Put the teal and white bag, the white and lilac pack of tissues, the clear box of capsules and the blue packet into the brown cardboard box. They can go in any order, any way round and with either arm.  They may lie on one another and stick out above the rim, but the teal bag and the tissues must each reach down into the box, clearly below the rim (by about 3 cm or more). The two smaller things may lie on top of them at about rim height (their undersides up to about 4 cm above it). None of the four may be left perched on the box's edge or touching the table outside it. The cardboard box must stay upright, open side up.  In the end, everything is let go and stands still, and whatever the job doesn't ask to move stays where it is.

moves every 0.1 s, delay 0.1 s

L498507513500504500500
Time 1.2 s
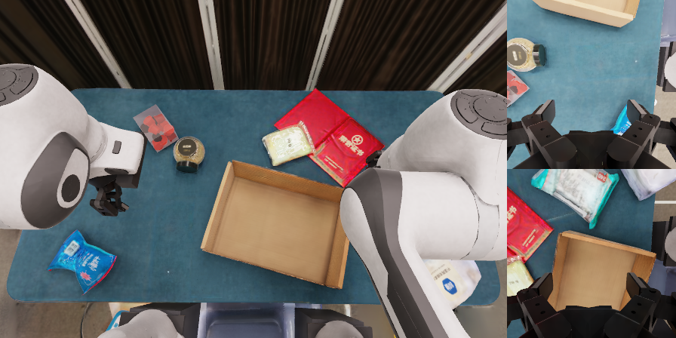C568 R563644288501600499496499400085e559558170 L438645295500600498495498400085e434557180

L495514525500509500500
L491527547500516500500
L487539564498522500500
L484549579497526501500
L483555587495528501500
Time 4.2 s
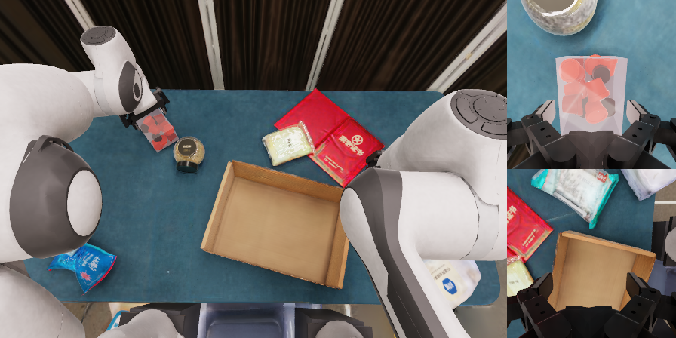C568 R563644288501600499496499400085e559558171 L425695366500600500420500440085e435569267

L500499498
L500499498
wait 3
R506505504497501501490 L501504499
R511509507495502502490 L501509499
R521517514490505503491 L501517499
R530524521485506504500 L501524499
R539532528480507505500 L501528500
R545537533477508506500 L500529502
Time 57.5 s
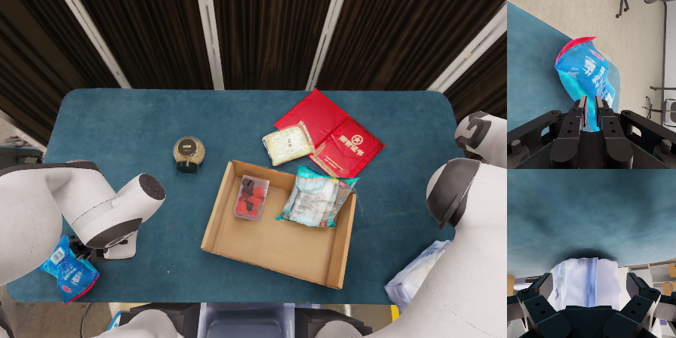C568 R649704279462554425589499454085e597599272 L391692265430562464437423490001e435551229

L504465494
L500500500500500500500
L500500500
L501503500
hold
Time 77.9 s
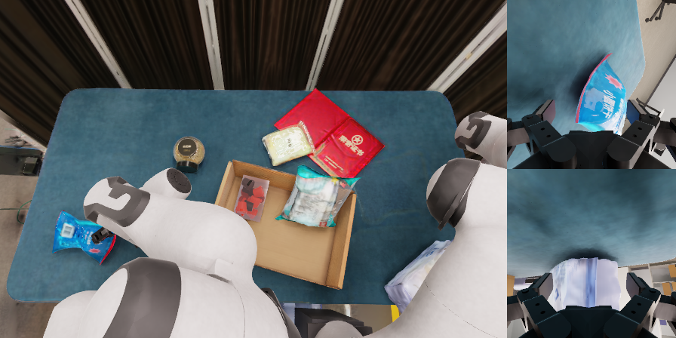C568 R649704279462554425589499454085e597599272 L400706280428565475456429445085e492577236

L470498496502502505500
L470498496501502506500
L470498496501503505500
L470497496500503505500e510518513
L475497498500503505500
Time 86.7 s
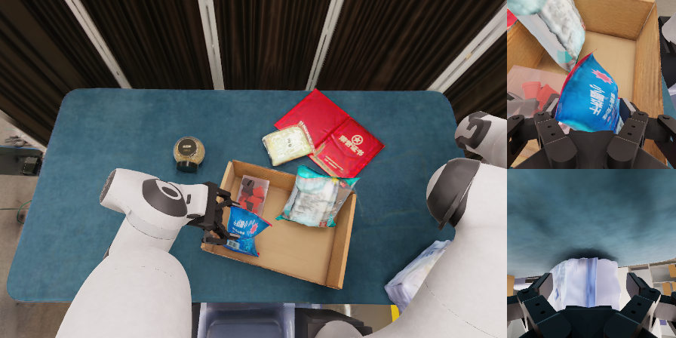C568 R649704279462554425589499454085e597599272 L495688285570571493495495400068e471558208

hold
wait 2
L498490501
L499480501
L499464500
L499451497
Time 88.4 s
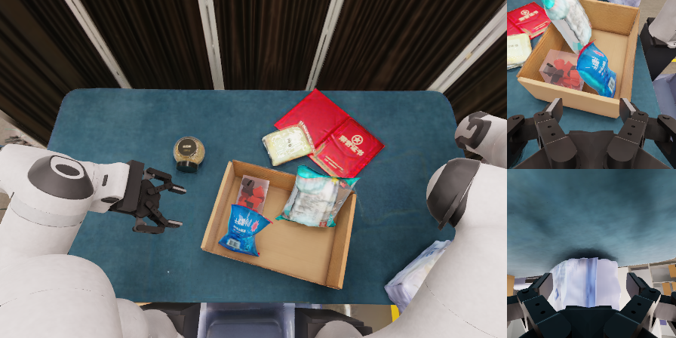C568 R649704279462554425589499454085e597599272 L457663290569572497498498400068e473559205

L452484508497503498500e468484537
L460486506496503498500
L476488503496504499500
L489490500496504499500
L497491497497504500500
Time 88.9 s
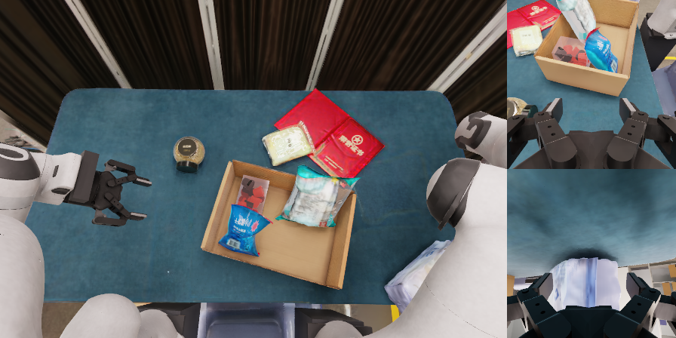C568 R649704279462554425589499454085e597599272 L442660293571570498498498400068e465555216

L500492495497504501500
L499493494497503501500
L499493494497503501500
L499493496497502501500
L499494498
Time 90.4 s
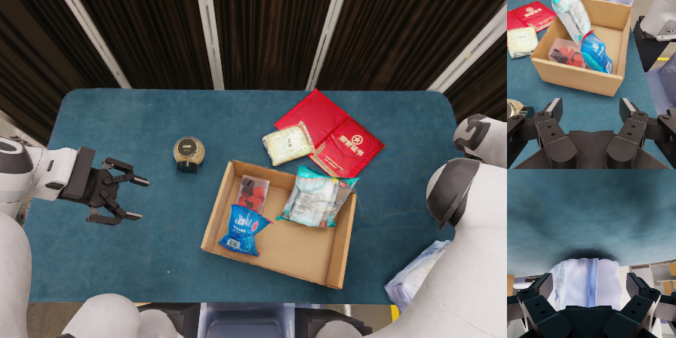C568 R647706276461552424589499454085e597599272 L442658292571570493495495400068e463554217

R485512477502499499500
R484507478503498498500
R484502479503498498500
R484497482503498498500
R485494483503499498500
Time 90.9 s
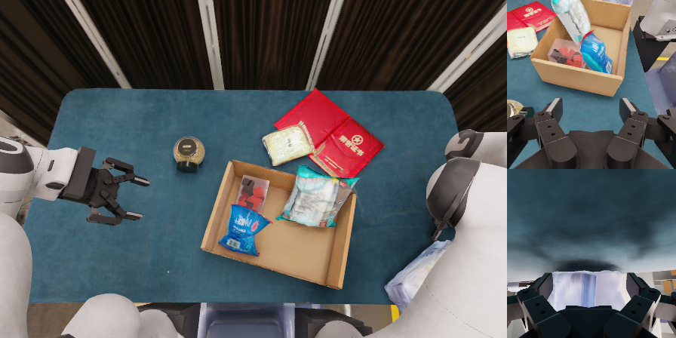C568 R644711269461551423589499454085e596597271 L442658292571570493495495400068e463554216

R488494488503499498500
R491494491503500498500
R493495494503500498460
R495496495503499498460
R495497496503499498463
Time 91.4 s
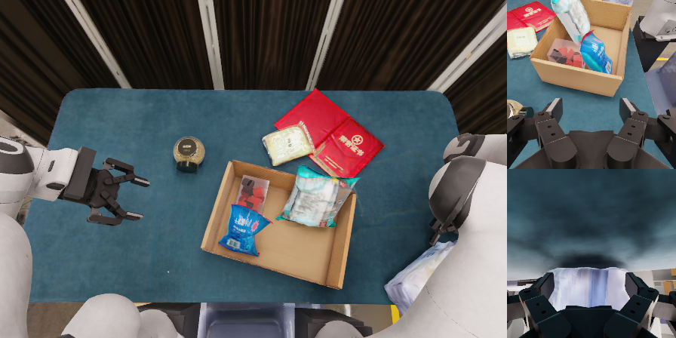C568 R642711267461552424589500454070e595594270 L442658292571570493495495400068e463554216

R495498495502499498475
R495498495502500498475
R495499495501500499475
R496499495
R497499496
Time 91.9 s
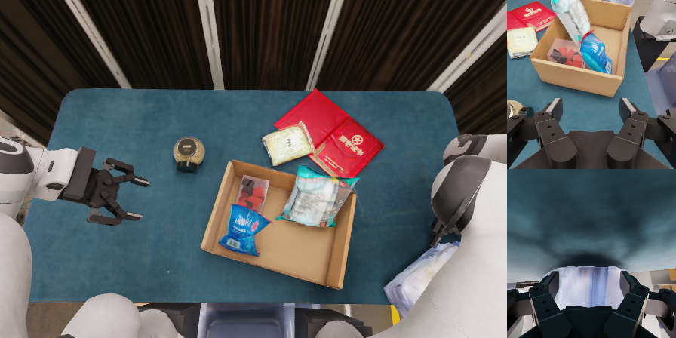C568 R641710266463555425589500455069e594591269 L442658292571570493495495400068e463554216

R499499498
hold
R501499501
R501499501
R501499501
R501499501
R501499501
R501499501
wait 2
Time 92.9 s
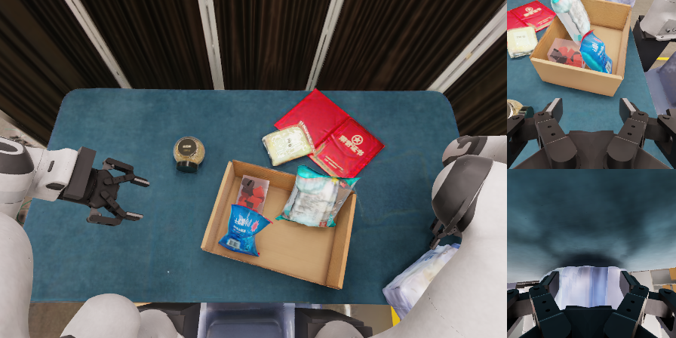C568 R641710266463555425589499455069e593590269 L442658292571570493495495400068e463554216

hold
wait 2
R501496501501500498490
R502493501503500497490
R503485502506501494490
R504477503510501491490
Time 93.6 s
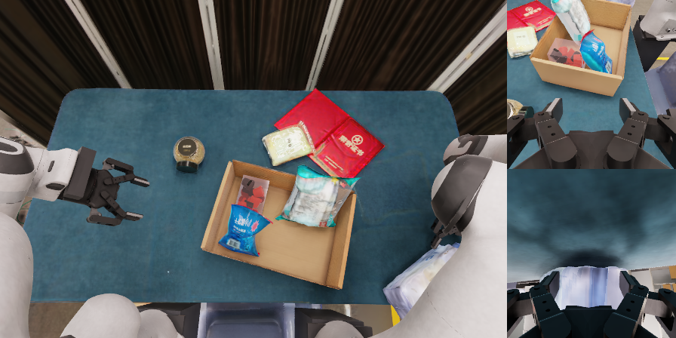C568 R642709266463555425589498455068e592588267 L442658292571570493495495400068e463554216

R504469503514502488490
R501464501516502486490
R498462499517502485490
R495462497518502485490
R494465496518502485490
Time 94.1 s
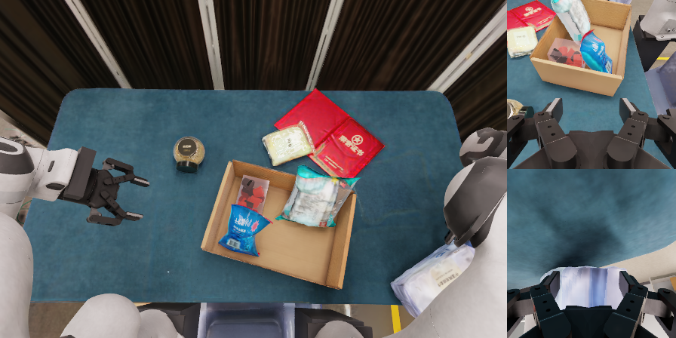C568 R646697268472570434587490452067e587576259 L442658292571570493495495400068e463554216

R493467495518503485490
R493469494518503485490
R494471495518503485490
R494472496518503485490
R494472498518504485490
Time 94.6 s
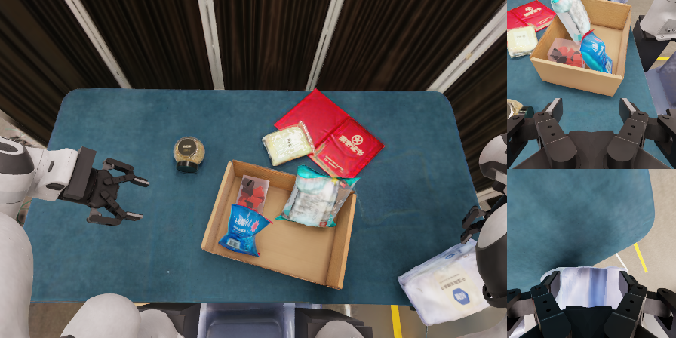C568 R648685267485584448583482446066e581561241 L442658292571570493495495400068e463554216

R494473499518504485479
R494473500518504484483
R494474500517504484489
R492475500518504485500
R492477502518504485500
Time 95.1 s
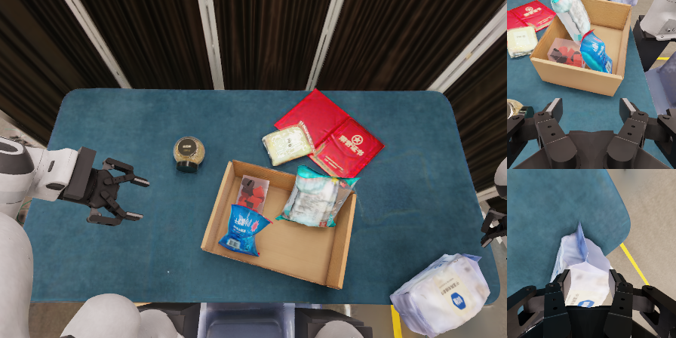C568 R650673265500592461575474439045e576553221 L442658292571570493495495400068e463554216

R492477503518504485500
R500500500500500500500
R500500500500500500500
R503505501
R503506506
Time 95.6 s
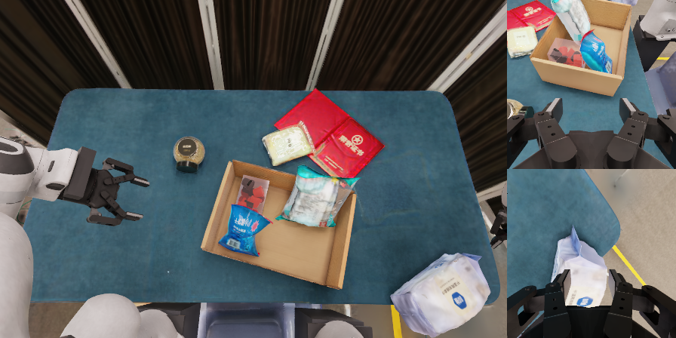C568 R650668264507594466571472436045e574551209 L442658292571570493495495400068e463554216

R502505506
R501504506
R501504506
R500504506
R500504506
R501504505
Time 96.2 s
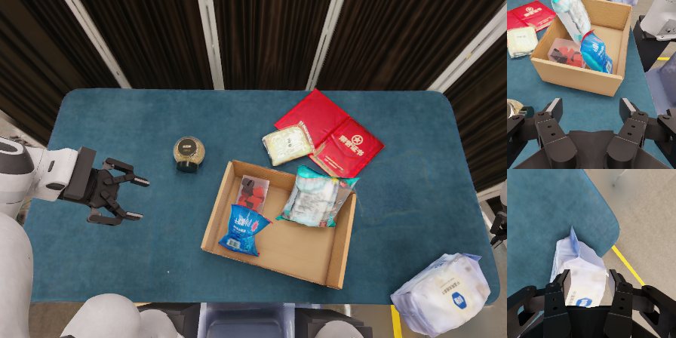C568 R650669264507594466571471436045e574551211 L442658292571570493495495400068e463554216

R501503504
R501503503
R500502502
hold
hold
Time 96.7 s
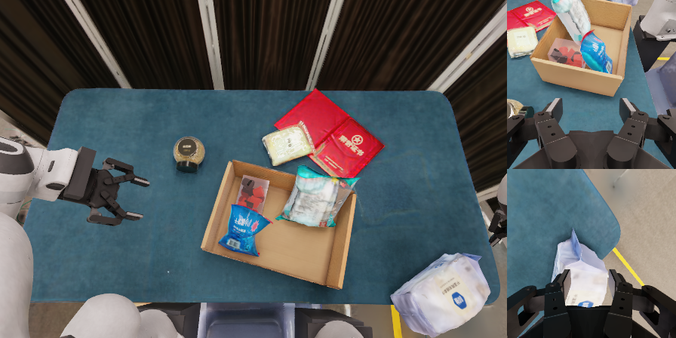C568 R651670265507594466571471436045e574551212 L442658292571570493495495400068e463554216

hold
hold
hold
hold
R498500493502494501540
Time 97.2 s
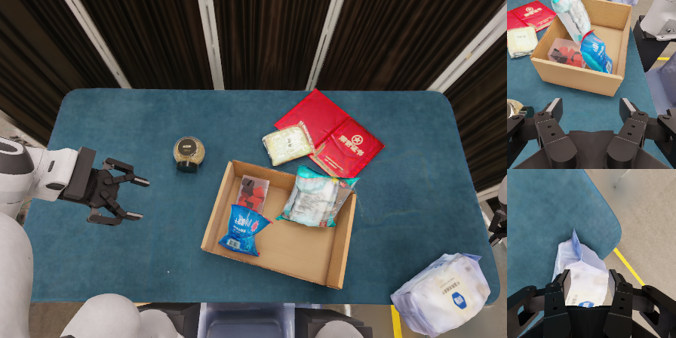C568 R651670265507594466572472436045e574551211 L442658292571570493495495400068e463554216

R497501485504488502540
R494503472508478504538
R491503459511471506526
R486502449514465507514
R482500445516462507500
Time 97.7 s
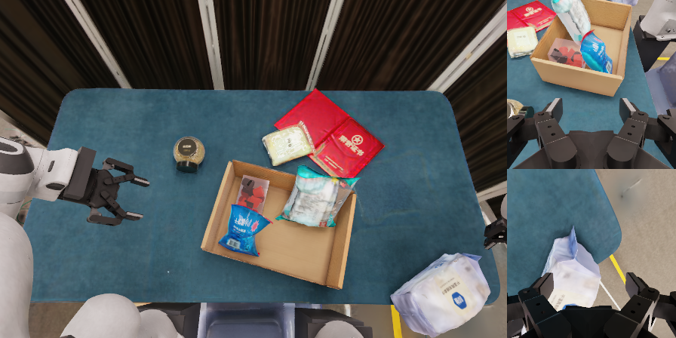C568 R653673258508596473587480455085e573551203 L442658292571570493495495400068e463554216

R478499447518460507500
R476500450519460507500
R476500454519459507500
R477501456519459506500
R479503460518460506500
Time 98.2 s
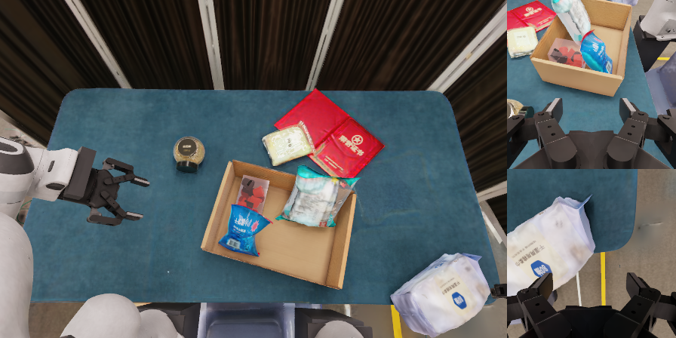C568 R649675237502600494600498501085e567557175 L442658292571570493495495400068e463554216

R479505462518462505500
R480509466515465505500
R481512470513467504500
R482522480510474503500
R483530489508480501500
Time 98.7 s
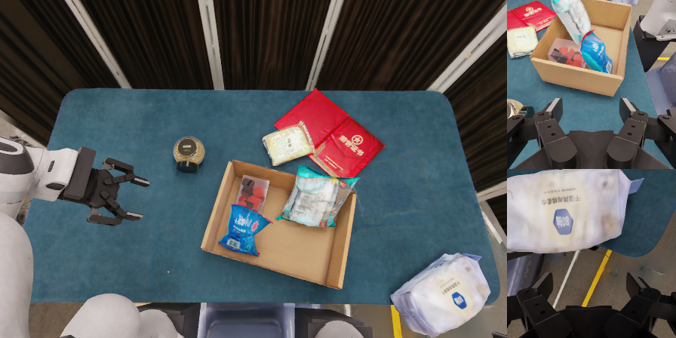C568 R646680222492599512591502542085e561567156 L442658292571570493495495400068e463554216

R485539500505487500500e514518480
R488543510503492499500e526510490
R490545517502495499500
R491547517500497499500
R492545514498499498500
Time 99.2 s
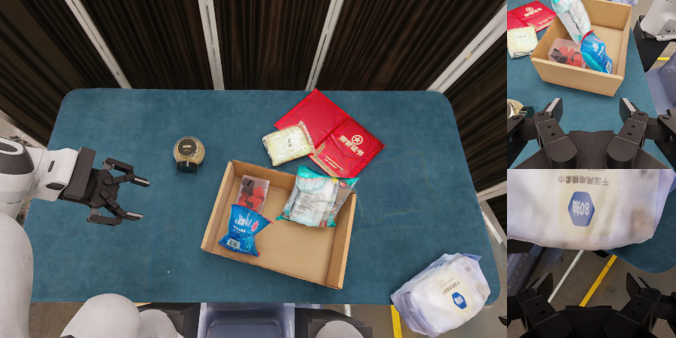C568 R642695223489598519586500551085e568571152 L442658292571570493495495400068e463554216

R492542512496500498500
R490529514495501498500
R488517517495501498500
R486508523495502498500e516495513
R483504527496502498500e513496510
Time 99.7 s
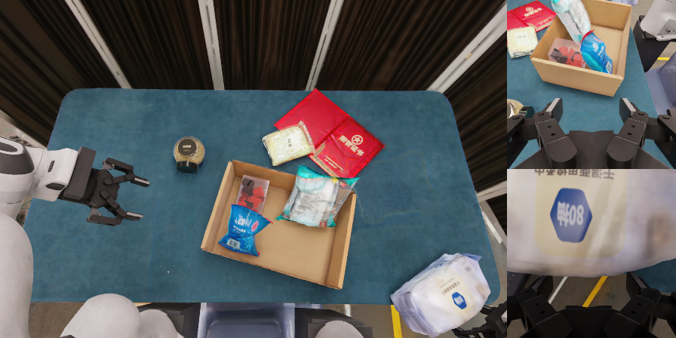C568 R640705227490598517586500550085e580570156 L442658292571570493495495400068e463554216

R480503530498503498500
R478502533499504499500
R478501533499506499500
R477501533498507499500
R478501533498509498500
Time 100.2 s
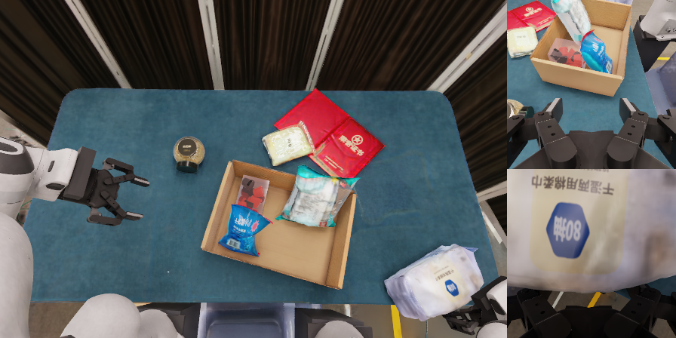C568 R635705238490598518590501544085e585569160 L442658292571570493495495400068e463554216

R478501533497509498500
R479502533497509498500e516490526
R480502533497509498500e517490527
R481501532498509498500
R482501530498509498500
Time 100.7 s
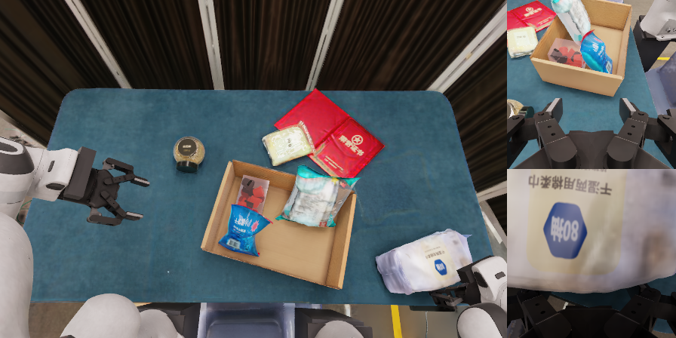C568 R630705249493598518594501533085e589566166 L442658292571570493495495400068e463554216

R486491515499506498500
R490480501498503499500e476502479
R493459495e454513451
R492443493
R491436499504501501500
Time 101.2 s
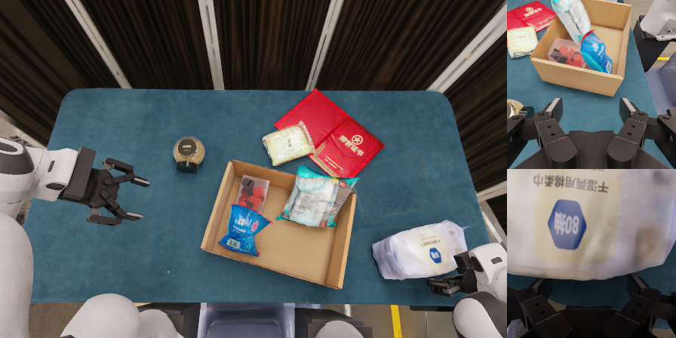C568 R630698250496599511596501528085e585565166 L442658292571570493495495400068e463554216

R490435504506500501500
R488453506507499501500
R487470506506499501500
R487485504505499501500
R487493502502499501500
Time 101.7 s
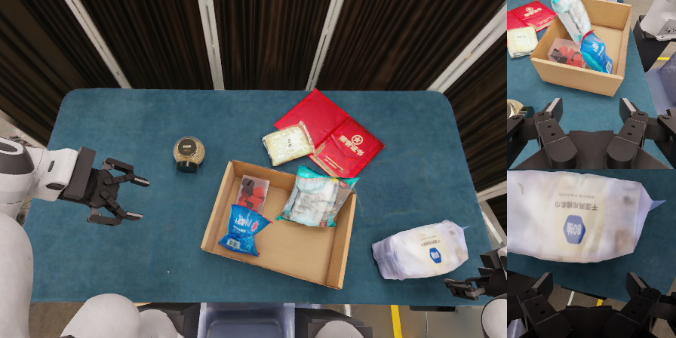C568 R630683251496599516596499527085e573571152 L442658292571570493495495400068e463554216

R488496501
R489496500e495512487
R491496500e495512487
R494495501
R497496501
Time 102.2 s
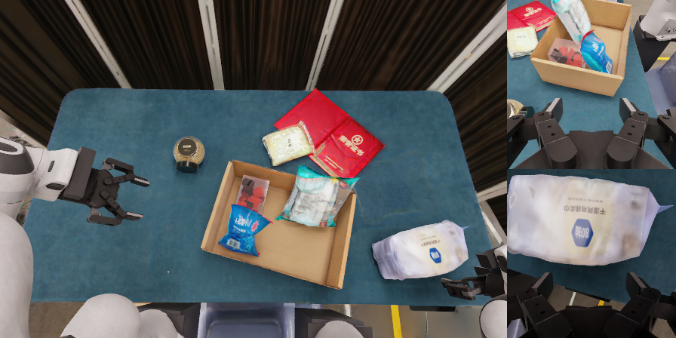C568 R627683251494599516596501529085e572573150 L442658292571570493495495400068e463554216

R500497500
hold
R502501499
R503503499
R502503499
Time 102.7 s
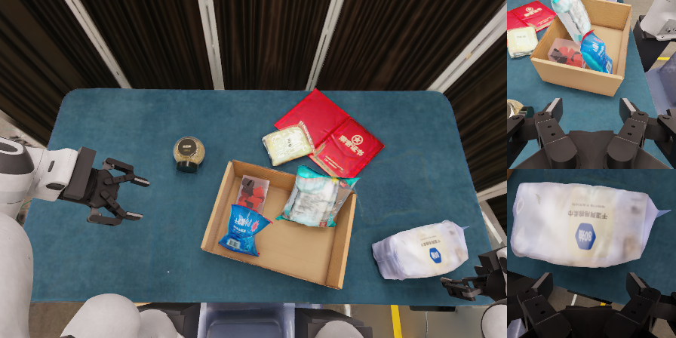C568 R627681251494598518596500528085e571576147 L442658292571570493495495400068e463554216

R502503499
R502502500
R502502500
R501502500
R501502500
R501502500e498487513
R501502500e493477523
R501502500e487468533
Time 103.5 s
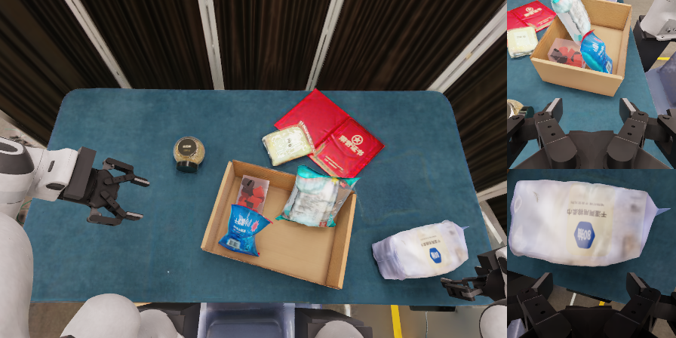C568 R627681251496598517596500528085e570573150 L442658292571570493495495400068e463554216

R501503499e482461542
R502504496e478459547
R503505494e478463548
R502504496e479469545
R502501499e479475541
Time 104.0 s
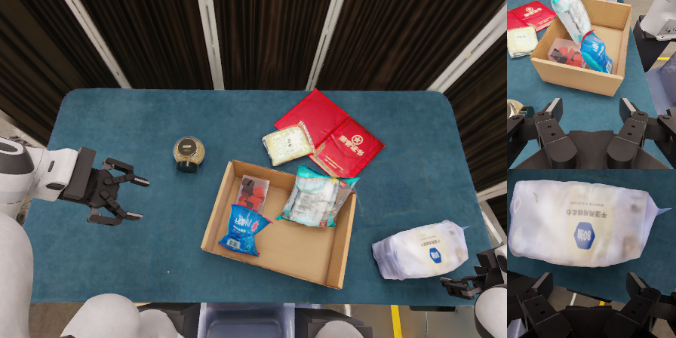C568 R627683251495599515596500528085e564563163 L442658292571570493495495400068e463554216

R501498502e479480537
R500495503e477484535
R500495503e476486535
R500496502e478489531
R500498501
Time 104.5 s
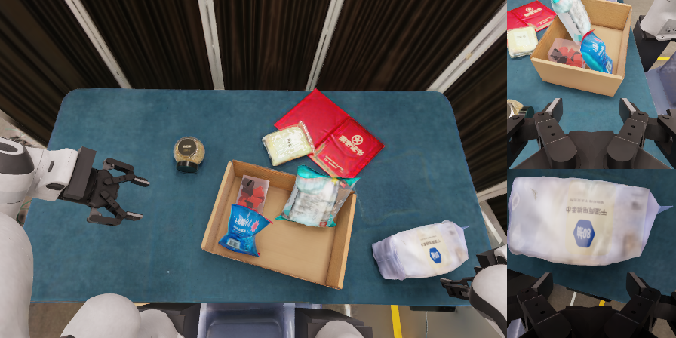C568 R627682251495599516596500528085e558555176 L442658292571570493495495400068e463554216

hold
R499501502
R499500503
R500500502
hold
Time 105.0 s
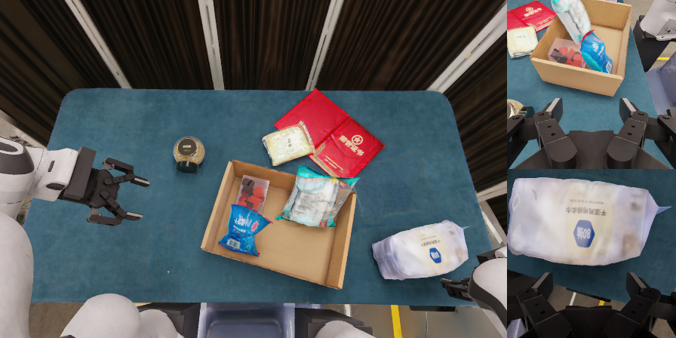C568 R627682251495598517596500528085e555554180 L442658292571570493495495400068e463554216

hold
hold
hold
hold
hold
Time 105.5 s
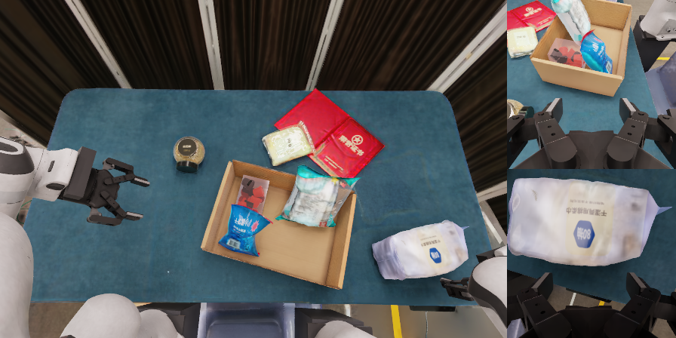C568 R627682251495599517596500528085e555553182 L442658292571570493495495400068e463554216

R505499507495504502500
R509500513490508503500
R515500521482513505500
R519501527475517507500
R523503534470521508500
R526505539466523509500
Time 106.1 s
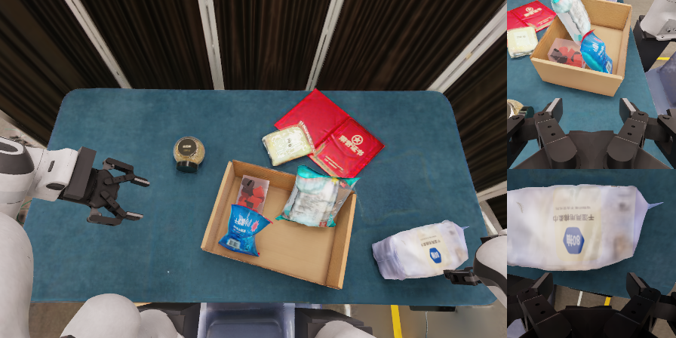C568 R631681256492600501599508513085e562552195 L442658292571570493495495400068e463554216

R528507541465524509500
R530507541464525508500
R532507539465525507500
R532505537466525507500
R531504535467524506500
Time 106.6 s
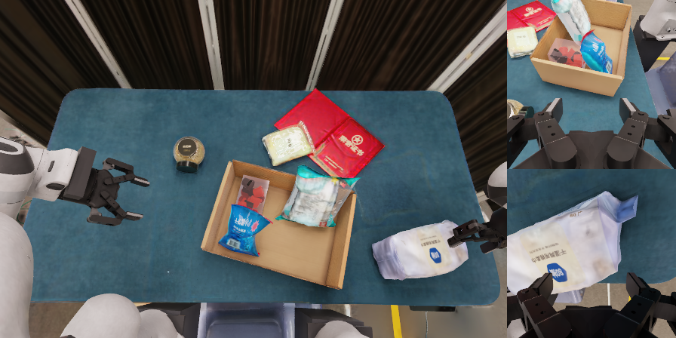C568 R638684270476591467596518480085e580556227 L442658292571570493495495400068e463554216

R531502534468523505500
R530501533469522504500
R529500533469521503500
R528500531471520503500
R528500529472519502500
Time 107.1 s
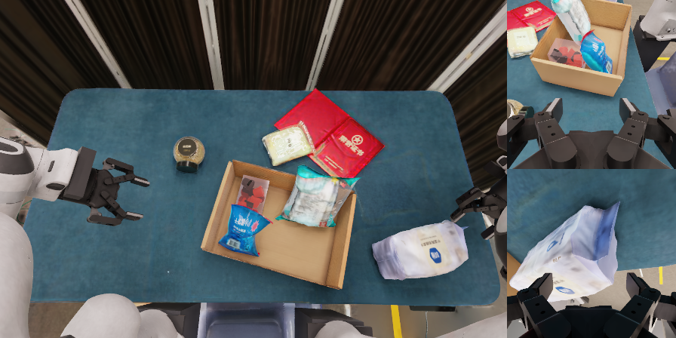C568 R644688282456572446586515451085e596576252 L442658292571570493495495400068e463554216

R528502525474517501500
R527503522476516500500
R524508516480513499500
R520511513484510498500
R516518508487507497500
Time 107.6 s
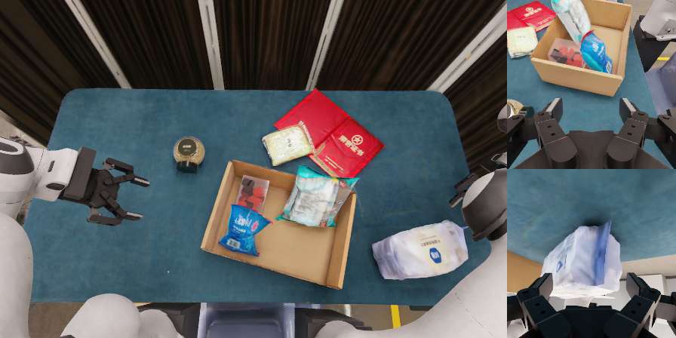C568 R650696289442555440575508435085e608600264 L442658292571570493495495400068e463554216

R512522505489506496500
R509518504491505496500
R508513503492504496500
R508500503493503495500
R508490503494503495500
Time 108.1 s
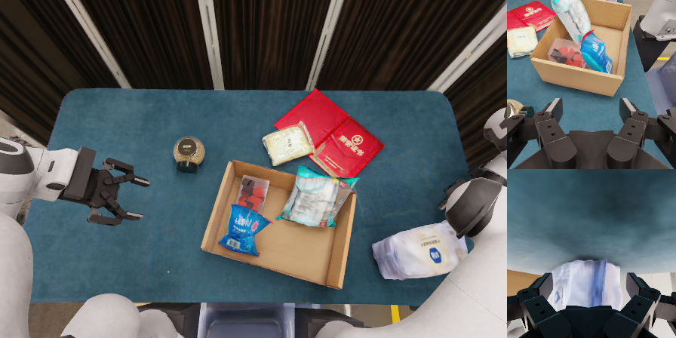C568 R650710289439551439573505432085e612615267 L442658292571570493495495400068e463554216

R508482503494502495500
R508478503495502495500
R507478503495502495500
R507479502495503495500
R506482501495502495500
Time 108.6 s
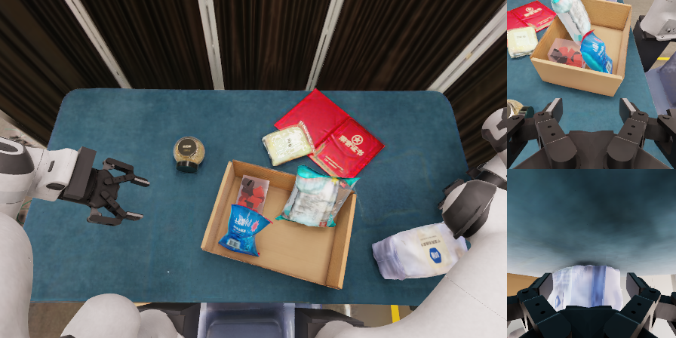C568 R651709290440550438572502431085e613617267 L442658292571570493495495400068e463554216

R505487499497501497500
R503493498
R501497497
R500499497
R499499497
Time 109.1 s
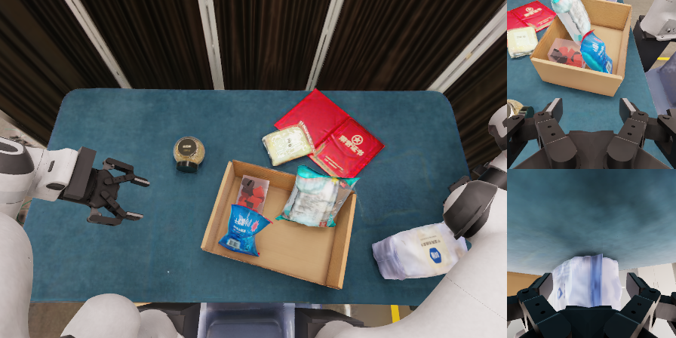C568 R653706291440551438571499430085e613617267 L442658292571570493495495400068e463554216

R499499498
R499499498
R499499498
R499499498
R499499498
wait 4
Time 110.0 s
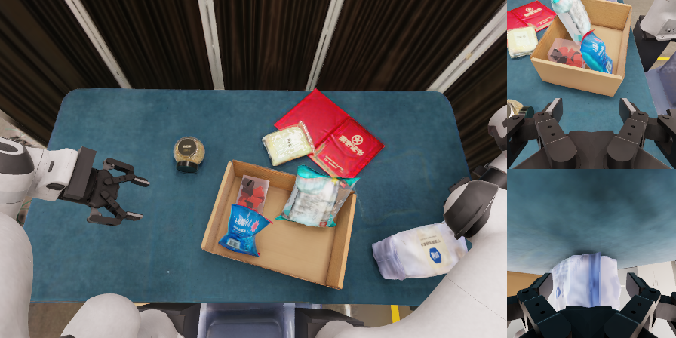C568 R652705290440550438571498430085e613617267 L442658292571570493495495400068e463554216

hold
R501502501
R501502500
R501502500
R496506495
R492510491502499499500
R486513486
R481513482502499500500
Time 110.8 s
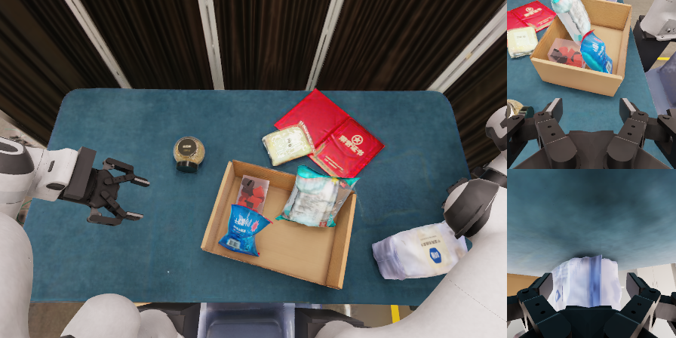C568 R651708289441551438572498430085e612614267 L442658292571570493495495400068e463554216

R479510480502499500500
R479509479503500500500
R480505480
R482502481
R484498483
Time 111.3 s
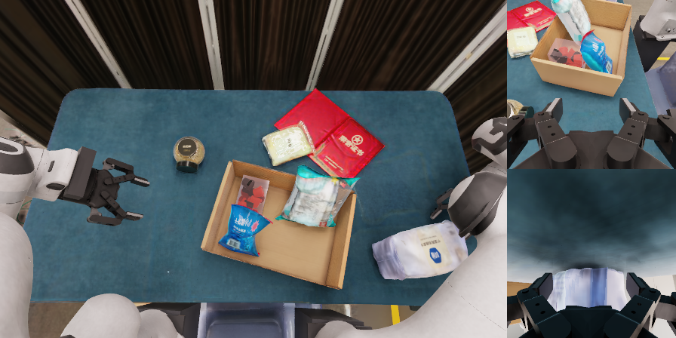C568 R644713282441552438572500431085e608606267 L442658292571570493495495400068e463554216

R487497485
R492496490
R497497494
R500498498501500499460
R502499499501499499460
